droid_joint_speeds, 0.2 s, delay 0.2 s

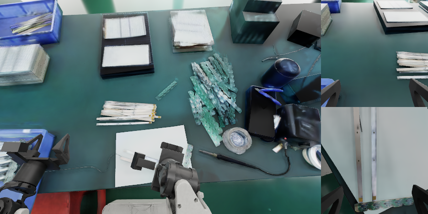R joints 15 -8 13 126 86 -32 96, 374 -126 82, 23 12 -97, 94 -27 19, 89. L joints -30 3 2 -125 5 25 1, 451 234 134, 94 -3 -35, -3 -100 3, 89. Camera 333 -113 624, 42 0 -91, 0 -100 0

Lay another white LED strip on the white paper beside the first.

[0.01, 0.00, 0.00, 0.00, -0.01, 0.00, -0.01, 0.00, 0.00, 0.00, 0.00, 0.00, 0.00, 0.00, 0.00, 0.01]
